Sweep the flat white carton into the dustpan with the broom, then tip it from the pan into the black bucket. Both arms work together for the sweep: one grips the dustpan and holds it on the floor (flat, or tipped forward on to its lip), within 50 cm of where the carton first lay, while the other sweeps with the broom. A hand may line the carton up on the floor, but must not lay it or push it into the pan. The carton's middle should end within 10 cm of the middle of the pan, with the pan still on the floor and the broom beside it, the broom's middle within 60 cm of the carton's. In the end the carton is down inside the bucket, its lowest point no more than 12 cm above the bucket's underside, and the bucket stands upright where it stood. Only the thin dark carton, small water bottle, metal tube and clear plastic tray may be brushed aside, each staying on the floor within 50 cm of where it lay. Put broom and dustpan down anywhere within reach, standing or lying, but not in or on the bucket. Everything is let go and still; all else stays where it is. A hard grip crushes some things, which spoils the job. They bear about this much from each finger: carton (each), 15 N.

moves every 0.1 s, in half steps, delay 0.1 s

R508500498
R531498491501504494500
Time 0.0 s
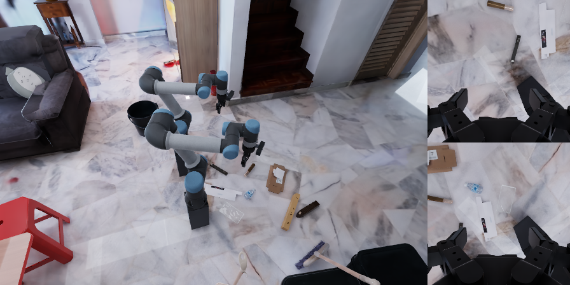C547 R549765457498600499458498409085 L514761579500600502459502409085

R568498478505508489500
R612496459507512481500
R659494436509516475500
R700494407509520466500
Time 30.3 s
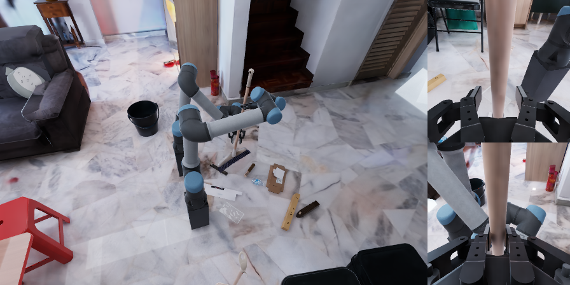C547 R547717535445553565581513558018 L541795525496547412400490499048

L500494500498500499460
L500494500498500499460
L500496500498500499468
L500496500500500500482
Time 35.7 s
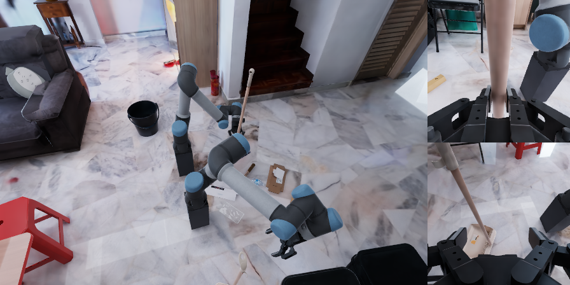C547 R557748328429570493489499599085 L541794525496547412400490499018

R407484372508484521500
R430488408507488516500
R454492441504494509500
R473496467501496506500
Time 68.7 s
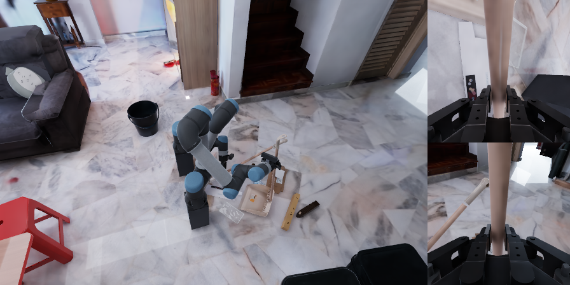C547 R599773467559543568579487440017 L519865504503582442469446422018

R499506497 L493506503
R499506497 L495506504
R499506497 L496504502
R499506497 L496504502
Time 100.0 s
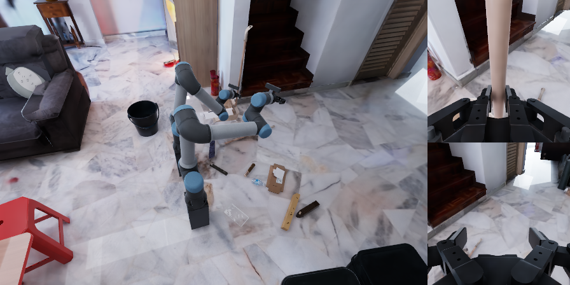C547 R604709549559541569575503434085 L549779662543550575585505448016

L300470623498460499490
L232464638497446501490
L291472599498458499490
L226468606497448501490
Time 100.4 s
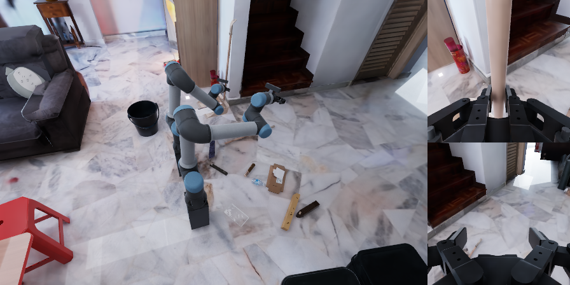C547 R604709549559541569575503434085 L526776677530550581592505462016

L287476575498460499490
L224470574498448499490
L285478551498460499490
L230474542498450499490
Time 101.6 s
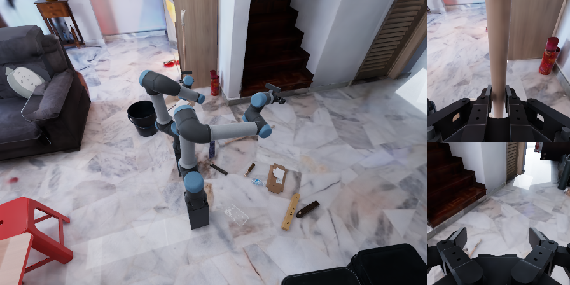C547 R604709549559541569575503434085 L433767692479553582597504522016

L304488438498460499490
L315490435498462499490
L338490435498466499490
L377492448500474500490
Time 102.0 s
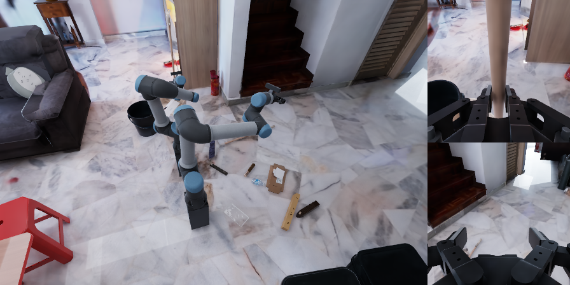C547 R604709549559541569575503434085 L412766686467553578593504536016

L421496465500484500490
L454496479501490498490
L476498490
L487498494
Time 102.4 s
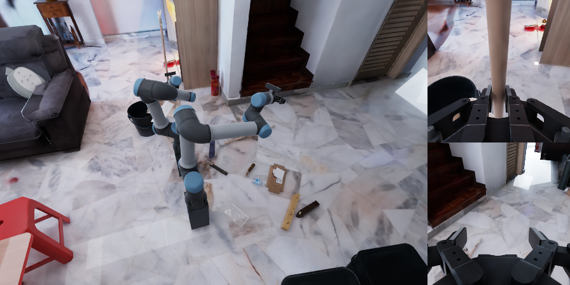C547 R604709549559541569575503434085 L397765680459554574589504546016

L495500497
hold
hold
hold
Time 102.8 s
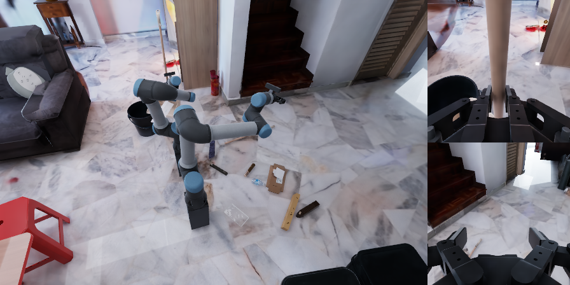C547 R604709549559541569575503434085 L396765680459554574588503547016

hold
L499496509
L500490535501502498490
L496480575503502495490
L489472625505504491490
L476466676506506490490
L456470720510508487490
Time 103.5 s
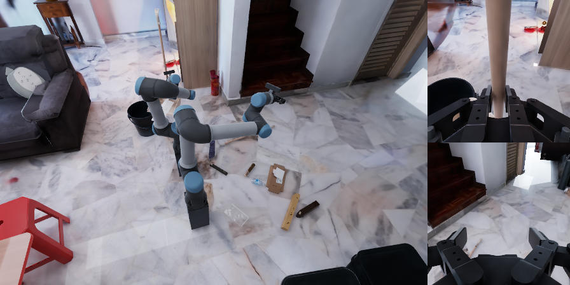C547 R604709549559541569575503434085 L396764687461554574589501546016

L428480754515510488490
L437488705512508491490
L410504715514510492490
L384520718517510496490
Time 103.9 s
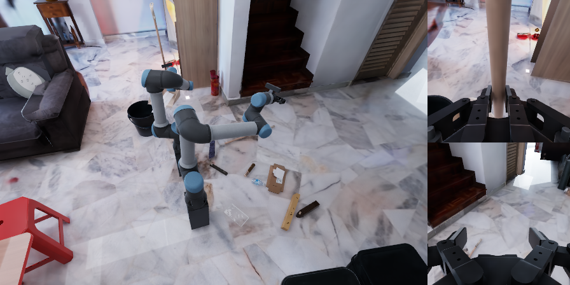C547 R604709549559541569575503434085 L390761713466552578590495543016

L353538727518512497490
L375536679515510498490
L357550668516510501490
L350560647518510502490
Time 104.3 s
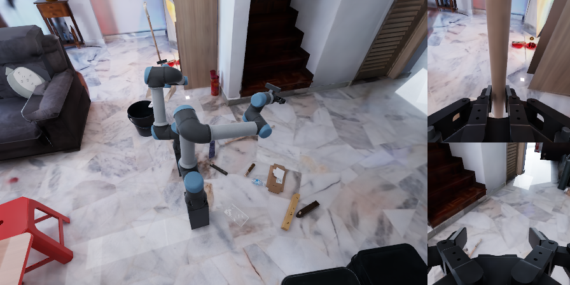C547 R604709549559541569575503434085 L375764738470548583592490539016

L345566633518510504490
L354566612517510503490
L382556580514508504490
L421540552510504504490
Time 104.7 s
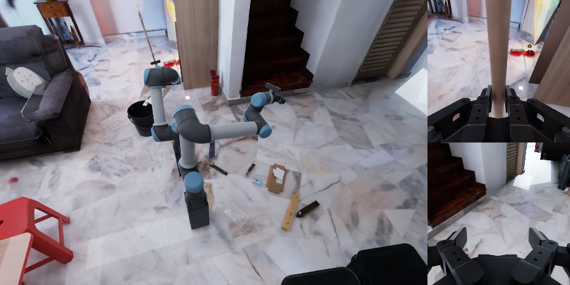C547 R605709549559541569575503434085 L358771754473542587593488534016

L453524530505502503490
L476514516
L489508510
L494504506
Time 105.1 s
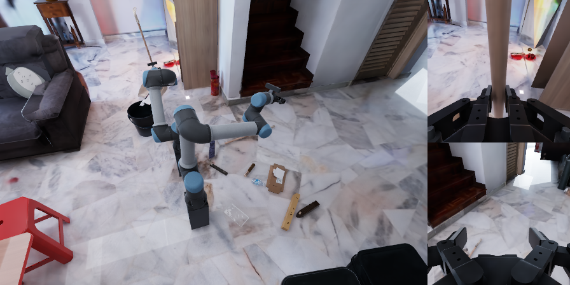C547 R605709549559541569575503434085 L350774758474539588594488533016

L497502505
L500502504
hold
hold
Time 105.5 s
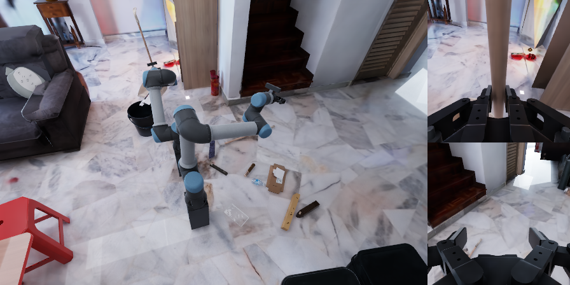C547 R605709549559541569575503434085 L350775759474539588594489533016

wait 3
L496496495504500498490
L484490481511498493490
L464480459522496488490
L443468432533496481490
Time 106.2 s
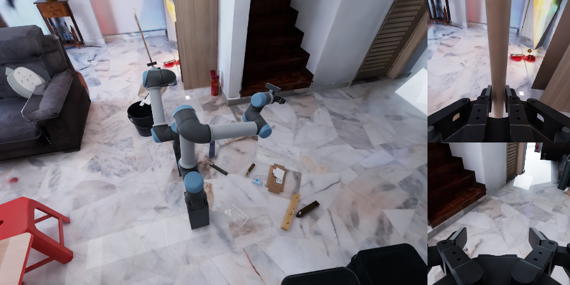C547 R605709549559541569575503434085 L349774759474537589594487533016

L426456403546494475490
L415446375556496471490
L414436350561498470490
L420434333563500471490
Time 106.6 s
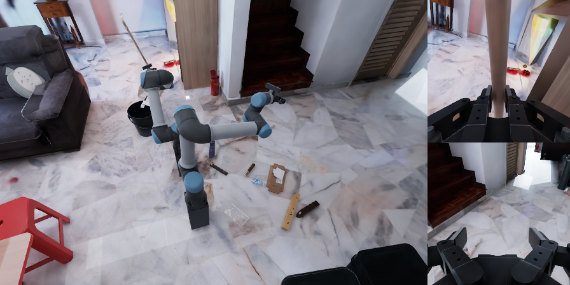C547 R605709549559541569575503434085 L341770749475524594591473531016

L431434326562502472490
L445440330556504478490
L460446348547504482490
L475458381536504487490
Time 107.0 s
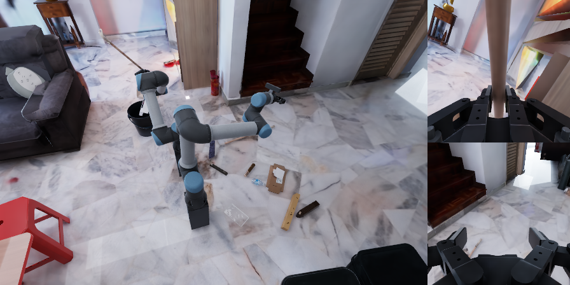C547 R605709549559541569575503434085 L332762730477502597587456522016

L487470419523504493490
L493480451514502497490
L496488472507502497490
L498492485
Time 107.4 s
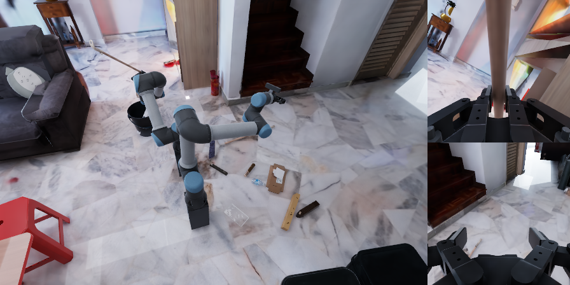C547 R605709549559541569575503434085 L330759719478492597586450515016

L499492490
L500494493
L500494496
L499496497
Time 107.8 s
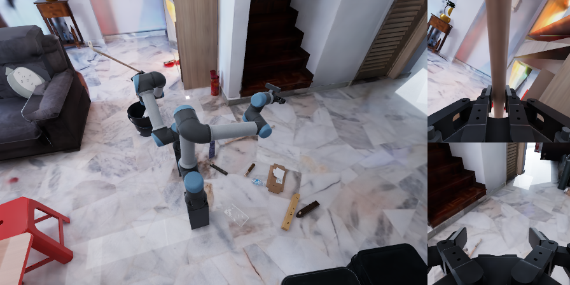C547 R605709549559541569575503434085 L330759717479491597585450514016

hold
hold
hold
hold
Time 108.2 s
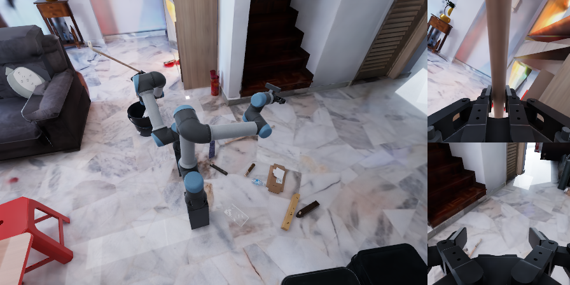C547 R605709549559541569575503434085 L330758717479491597585449514016

hold
L504500505
L514496511495498497490
L530490523489498491490
L552486534482496484490
L575482542474494477490
L599482545467492473490
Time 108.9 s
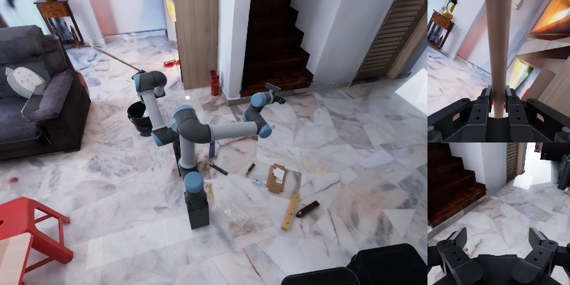C547 R605709549559541569575503434085 L332757719478494597584448516016

L623484541461490471490
L644490530454488472490
L660498512449486473490
L670506487443486479490
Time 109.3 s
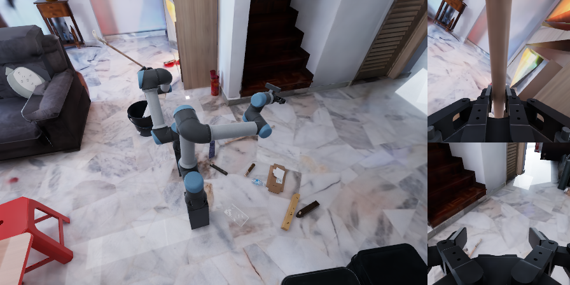C547 R605709549559541569575503434085 L346755724474513596576441528016

L674514462439484484490
L672520435437484492490
L666524410437484499490
L653526390439486507490
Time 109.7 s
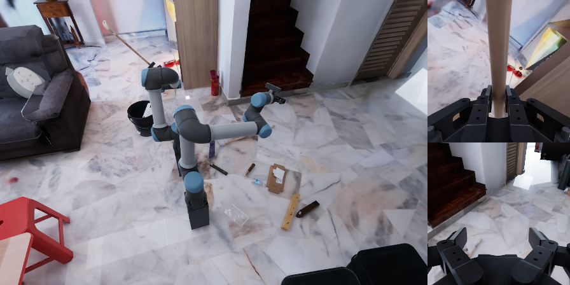C547 R605709549559541569575503434085 L366756722470538588569445547016

L636526375442486514490
L615526367448488520490
L596522367453490523490
L575518375459492524490
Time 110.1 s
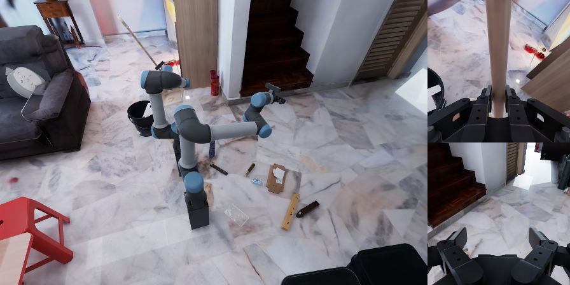C547 R605709549559541569575503434085 L383759708464556574567461563016

L558516388467496522490
L542512409476498520490
L528508432482498517490
L517506457488500512490
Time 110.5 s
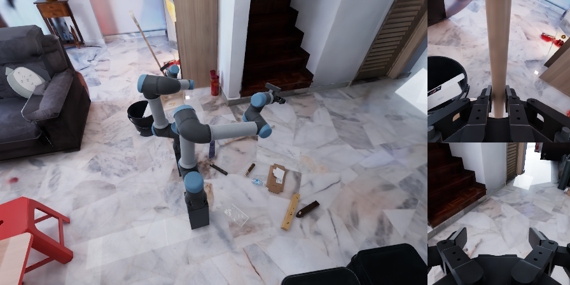C547 R605709549559541569575503434085 L391760695457563565568475569016

L510504476493500507490
L506504487
L503504495
L501504498
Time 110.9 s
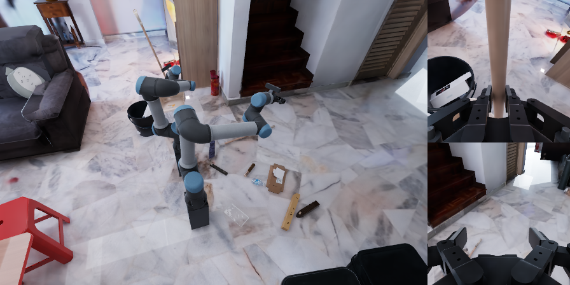C547 R605709549559541569575503434085 L393761690454563562569482570016

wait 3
L504504505
L513512520500504500490
L528526543502508501490
L546542571501514503490
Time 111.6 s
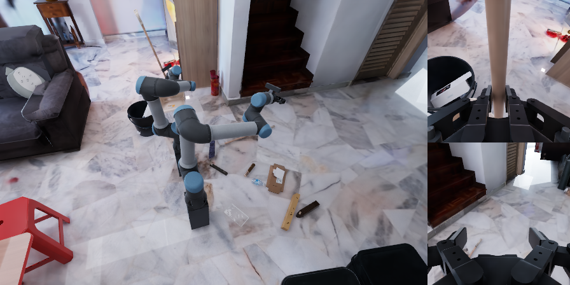C547 R605709549559541569575503434085 L393762690454564562570482570016

L564562598502520504490
L584584622504524505490
L603606638506530506490
L618632648506534509490
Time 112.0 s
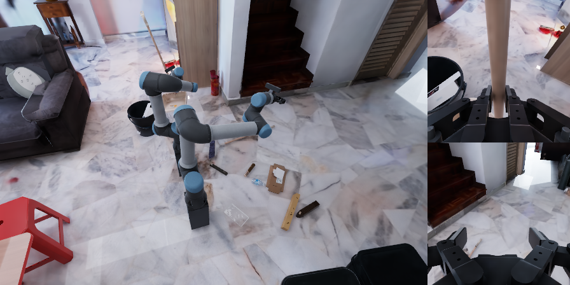C547 R605709549559541569575503434085 L400769700457563565575483564016

L631656649506538509490
L642678644508540510490
L611642606506532509490
L614658596506534509490
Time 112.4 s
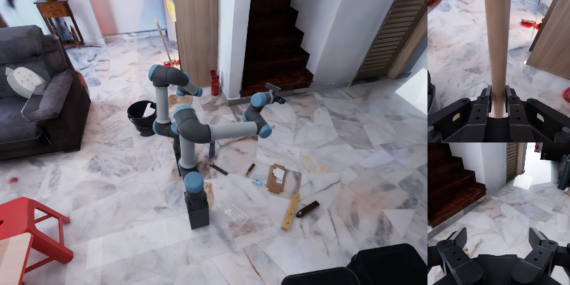C547 R605709549559541569575503434085 L413783716464560572583485554016

L617672581508534510490
L625698572510538511490
L629720558512540512490
L600674540508532510490
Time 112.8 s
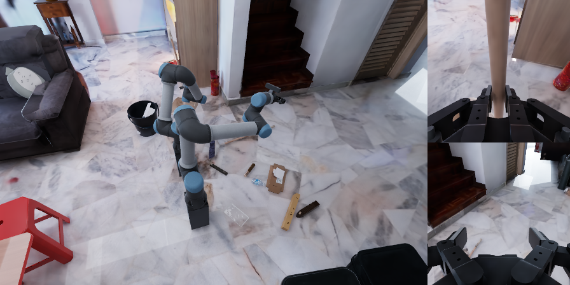C547 R605709549559541569575503434085 L429807728474556579591487540016

L594678523510532511490
L587676507510532511490
L585684491512532512490
L579684478512532512490
